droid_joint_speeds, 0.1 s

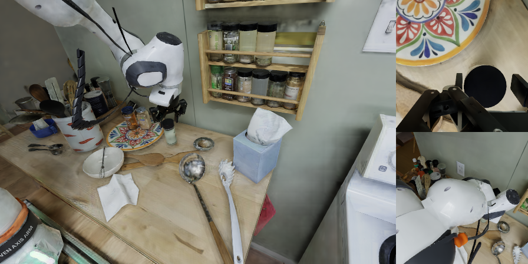R joints -47 12 33 -132 22 144 89, 532 -81 103, 13 30 -95, 84 -54 -5, 63. Camera 32 -528 525, 68 43 -59, 48 -87 -8

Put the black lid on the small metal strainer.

[0.38, 0.00, -0.24, 0.10, -0.94, -0.12, 1.39, 0.29]
